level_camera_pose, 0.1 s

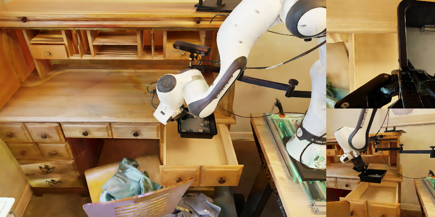R 76 732 796, 18 89 41, 98 -18 -4, 4. Camera 788, 0 63 77, 100 0 0
R519683449518589541598482496004

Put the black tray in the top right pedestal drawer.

R525684442518589542598482497000
